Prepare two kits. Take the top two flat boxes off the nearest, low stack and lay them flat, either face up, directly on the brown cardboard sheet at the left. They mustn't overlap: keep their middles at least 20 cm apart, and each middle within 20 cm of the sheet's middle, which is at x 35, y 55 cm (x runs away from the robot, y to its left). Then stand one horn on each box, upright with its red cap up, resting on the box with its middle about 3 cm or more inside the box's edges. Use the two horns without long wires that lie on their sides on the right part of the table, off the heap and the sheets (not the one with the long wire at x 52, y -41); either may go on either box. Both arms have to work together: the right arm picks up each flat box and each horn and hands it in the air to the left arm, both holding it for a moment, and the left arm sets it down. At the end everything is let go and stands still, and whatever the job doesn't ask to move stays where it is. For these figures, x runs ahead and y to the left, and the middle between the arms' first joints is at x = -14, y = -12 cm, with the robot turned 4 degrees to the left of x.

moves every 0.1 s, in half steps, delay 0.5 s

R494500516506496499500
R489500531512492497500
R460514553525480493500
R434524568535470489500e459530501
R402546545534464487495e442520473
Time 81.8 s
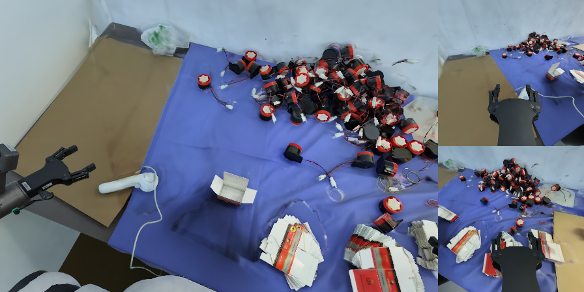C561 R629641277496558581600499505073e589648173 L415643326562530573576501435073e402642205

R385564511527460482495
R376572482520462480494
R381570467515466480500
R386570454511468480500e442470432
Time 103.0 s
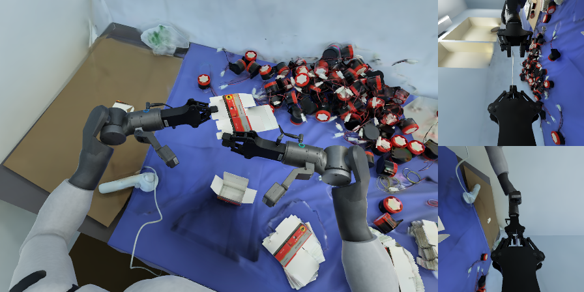C561 R504626330404502526499400503021e586650240 L503626352598499519501600498001e402650272

R559502470491504508507 L437520506497484503499
R589500468483506516507 L407528508495478504499
R606508504469514529507 L384538509494472507499
R608508533459520540500 L373540510495470509499
R612518542453524542505 L369544509495470509499
R613520538455526542500 L369542509494470507499
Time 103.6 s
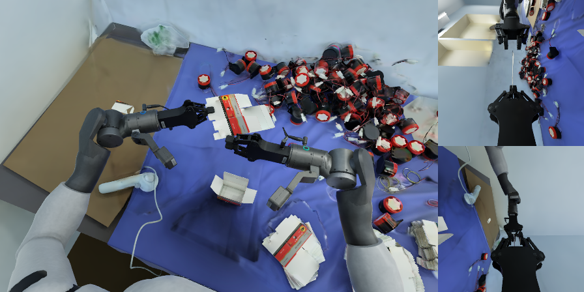C561 R512625325404498527504400507025e591649234 L495629353596501527500600496001e398650265

R609522531456528539505 L369542509494468507499
R607524525456528539500 L369542509494468507499
R605526515455530537506 L371542509492468508499
R604530507454532535505 L367542510492468508499
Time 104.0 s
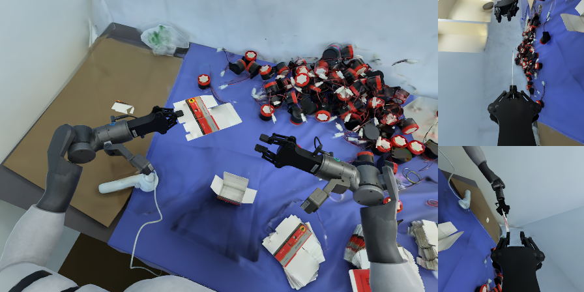C561 R531625329410483540530409529030e597649225 L473635355590506544496600493001e393649252

R600532498456534534506e504500420 L367542510494470507499
R597534492457536532500e500496421 L367542510493470505499
R596536484456538530505 L367540510493468505499e498492470
R594536481456538528500 L369540509494468507499e498490475
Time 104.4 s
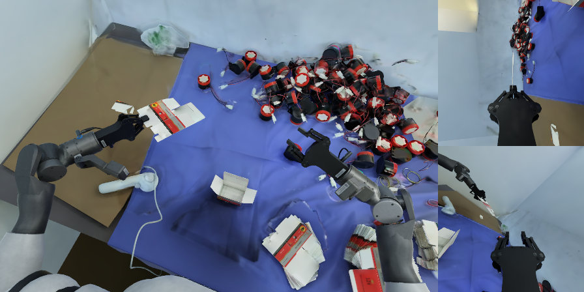C561 R553629335427476564561435545036e601648213 L447643357578512562494599488001e392648239

R588542472457538526505 L368542508494468507499
R586542467456540524500 L368540508494468507499
R583546459455540522505e498476440 L367538510494468507499
R581544456456540519500e492486451 L369538509493470505499
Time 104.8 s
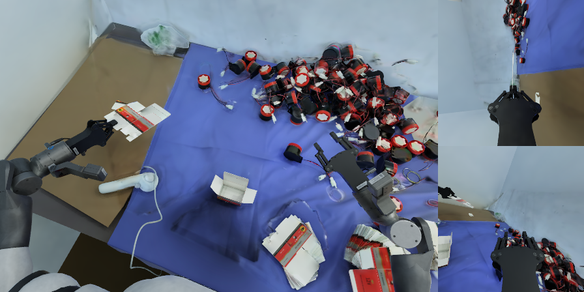C561 R575636335453486587585468541042e603645198 L421651359562518576492598483001e393648232

R583546451456542519506 L372540512495470504499
R580546448454542516500 L376542515496470506499
R577550442454542514506 L399554524495476504499
R574548439455542513500 L418562532495480502499
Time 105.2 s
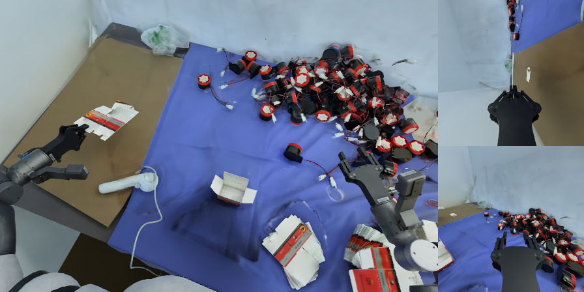C561 R596647328485515598599499516048e604639184 L391661361540526588492597476001e393648230

R572550436455544511505 L443570538494486501499
R571548434456542508500e486538539 L456570539494488501499
R564544437459538507505 L472554532496492500499
R562546438459538507500 L482536523497496499499
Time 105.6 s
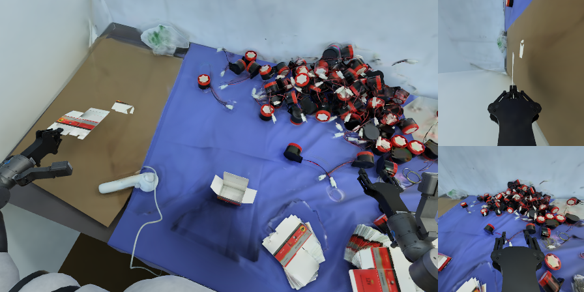C561 R613659316511548587598510482055e602639181 L368671365522530593493595471001e393648235

R541532458471526504505e525482522 L490516513
R525520476484514503500e540456502 L497504503
R515510485491506500500
R505506496
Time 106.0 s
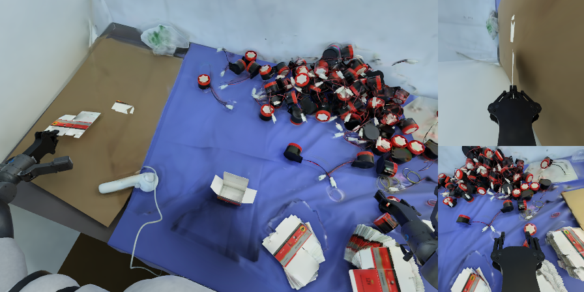C561 R627670301530574560587505450060e602642185 L360683372514534593495594467001e392648242

hold
hold
hold
R502514499496504502500 L499504498492500501519
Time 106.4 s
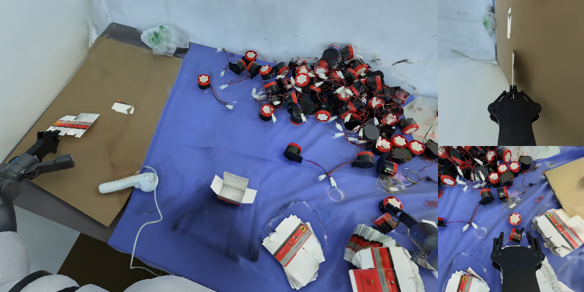C561 R632674297534581548582500442064e604641188 L359685373514534593495594466001e392648245

R501528497493508505500 L499510498486500502519
R496554495488514512500e521480517 L498516496476500504515
R498572495482518514500e525478526 L499524494466500506500
R503568492482514510500 L500524489462500508500
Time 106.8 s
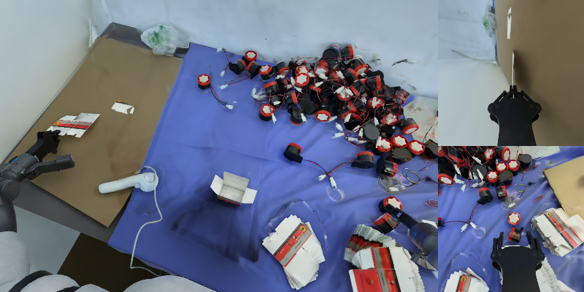C561 R632674297534581548582500442064e605641189 L359685373514534593495594466001e392648245

R499558498491508508500 L500524485464500507500
R497544499493504505500e510490509 L498512475478502505500
R499534498495504504500e515480504 L496502467492502501500
R502516499498502501460 L494502466
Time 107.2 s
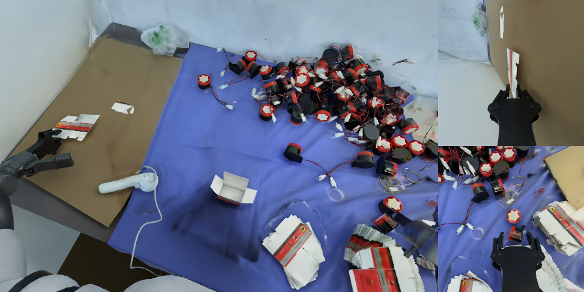C561 R632685296532587537575500434064e607640192 L358690371512554584493584447019e389646246

R500508500500500500460 L496504471
R500502500500500500460 L499502483
R499502498498500501460e508488499 L499502494
R499502498500500500460e508488499
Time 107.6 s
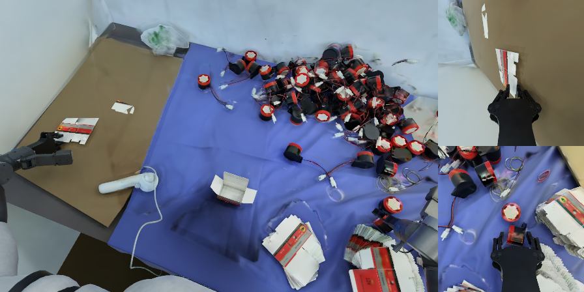C561 R632693296530590532572500431058e608639194 L358691366512564576490577437019e387643246

R502500499499500498460
hold
hold
hold
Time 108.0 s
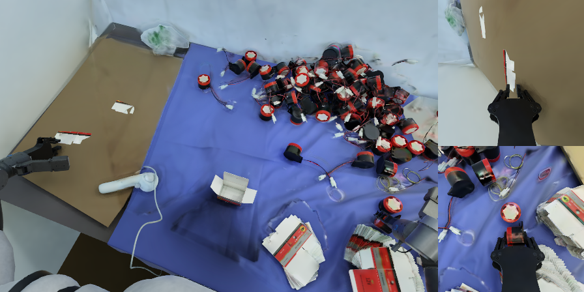C561 R631694296530590532572500431041e609637194 L357692363511564576490576436019e387643243

hold
hold
hold
R501484502504498498490 L505486496504500500500
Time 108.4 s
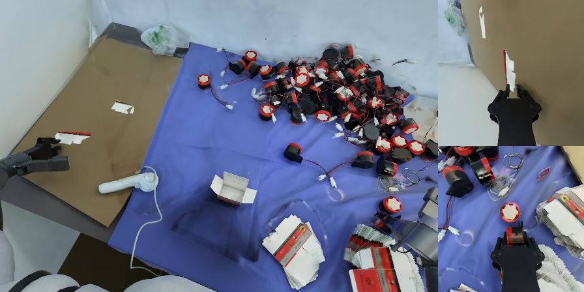C561 R632694296530590532572500431041e609637194 L357692363511565576490576436019e387643243

R501470502507494495490 L507472490508502499500
R502434504513486490490 L515438478516506497507
R502406505518482486490e528426455 L520410471523508497507
R477398523524482490490e522436464 L531394467525510491508
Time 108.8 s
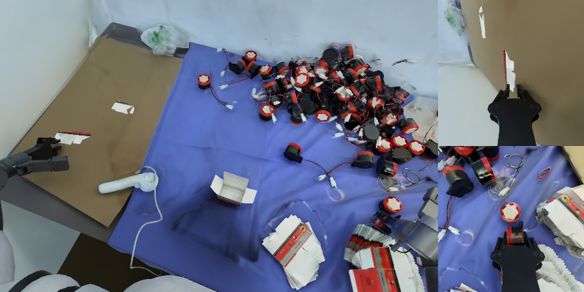C561 R632693296530590532573500431041e610635193 L358691363512564576490577437019e388644242

R444410537528484499490 L543388464525514487505
R411434552529486511490 L578416473509518476507
R398448560528488518490 L608448483495524463505
R387456567527486523490 L624464489488528462506
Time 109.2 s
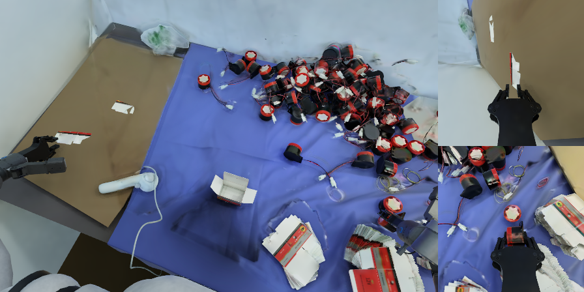C561 R632681297532585542578501437041e612631190 L361680360516556581490583445025e388644237

R387458567527486523490 L623472492486526463500
R387460565526484526490 L628474492486526467506
R384462564526480526490 L628476492485526470505
R386466563527478527490 L629474491485524471507
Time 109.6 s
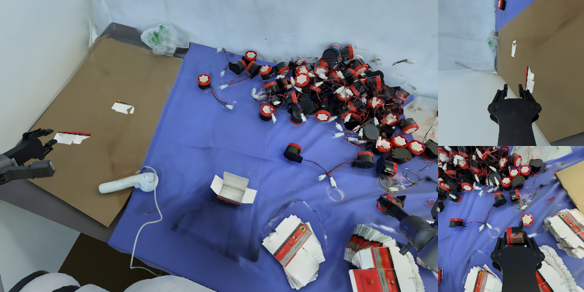C561 R617667307523576560583517447041e613627188 L377662355537543582501588453033e388642231

R383470562525476528490 L631476491485524471500
R384474559524474529490e461554545 L634478492484524474506
R383476558522472530490e458554549 L632478492484524479500e484482533
R383480558522468530490 L634478492486524482506e484480538
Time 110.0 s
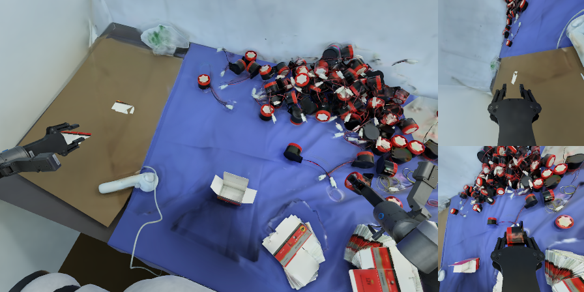C561 R590658322499563577583544465041e608639195 L406654353564537567515580442041e384638233

R383482558522466530490 L634480492486522484500
R382488554521464532490 L634482492487522486506
R381492552521460532490 L634482492486522489500
R390498548517460530490 L634484492486522493506
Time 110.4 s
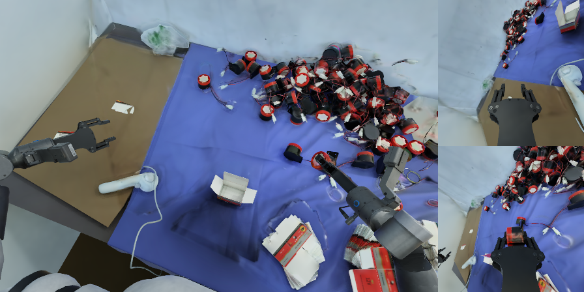C561 R566652334471546584575565491041e601648204 L433649352580530551518570431048e382635239

R400500546516462526490e457512582 L634486492487522495505
R431502532510474518490e466506563 L634488492488520499506
R457502521505484511490 L634490492487520501500
R482500510502492505490 L636488491488520503506
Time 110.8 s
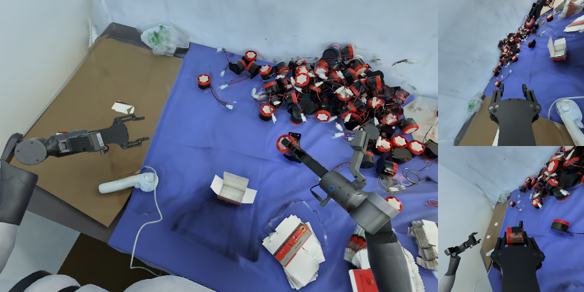C561 R544649343443525579559578518041e594653215 L457646351589526538515562423054e380632248

R493502503 L635486495490520507505
L629484496492518508507
L619482498494516507500
L584486498495512504506
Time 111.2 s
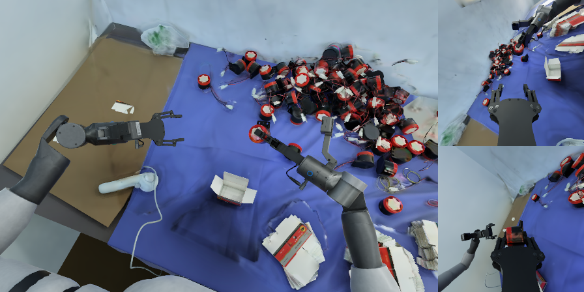C561 R529649350426509567543583535041e589655226 L483645349593528522504553415060e383630265

L554488498496508502500
L524496500
L509498500
hold
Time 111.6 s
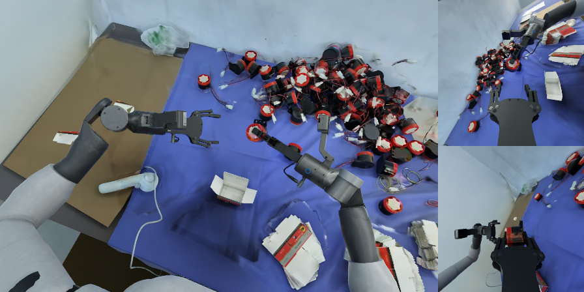C561 R528649350425509566541584536041e588655228 L510644348593535507490545411069e395636281

hold
hold
L513506499
L523510499
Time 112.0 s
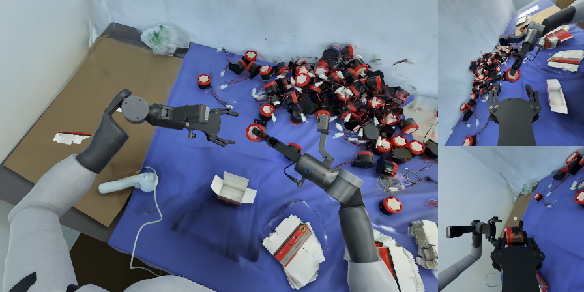C561 R528649350425509566541584536041e588655228 L515643348593536505487544411071e401638287

L547516497
L562522497
L562522497
L555518500
L540512502
L530510500
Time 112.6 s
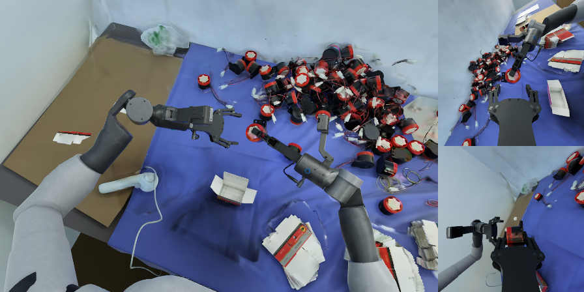C561 R528649350425509566541584536041e588655228 L521645348593537505487544411071e405640288

L516506502500498500460
L507502501500500500460
L501498502502500499460
L501498497500500500460
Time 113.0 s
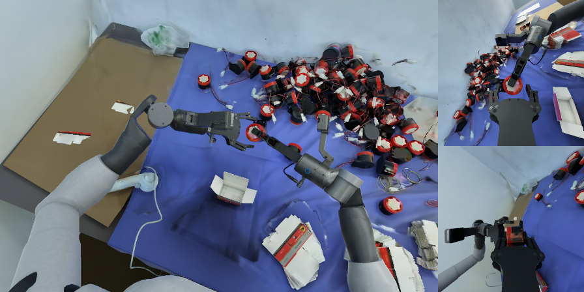C561 R528649350425509566541584536041e588655228 L530649347593536504487544411071e411643290

L501498497500500500460
L501498497500500500460
hold
hold
